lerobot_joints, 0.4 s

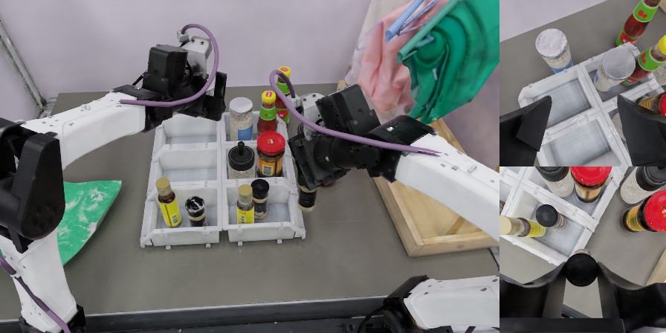R joints 31 66 58 -40 3 1, 264 -156 187, 58 31 -75, 48 -88 1, 41. L joints -28 106 84 -5 -3 -2, 485 53 197, 80 -38 -46, -42 -91 2, 86. Camera -197 -7 765, 64 -4 -76, -6 -100 0
{"right_j1.pos": 31.3, "right_j2.pos": 65.8, "right_j3.pos": 58.1, "right_j4.pos": -40.4, "right_j5.pos": 3.4, "right_j6.pos": 1.1, "right_grip.pos": 47, "left_j1.pos": -28.4, "left_j2.pos": 106.2, "left_j3.pos": 84.0, "left_j4.pos": -5.1, "left_j5.pos": -2.8, "left_j6.pos": -2.3, "left_grip.pos": 99}

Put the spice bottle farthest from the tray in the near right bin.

{"right_j1.pos": 37.3, "right_j2.pos": 69.0, "right_j3.pos": 63.6, "right_j4.pos": -39.5, "right_j5.pos": 6.6, "right_j6.pos": 4.4, "right_grip.pos": 0, "left_j1.pos": -24.4, "left_j2.pos": 113.4, "left_j3.pos": 87.6, "left_j4.pos": 7.4, "left_j5.pos": -0.4, "left_j6.pos": -0.1, "left_grip.pos": 100}
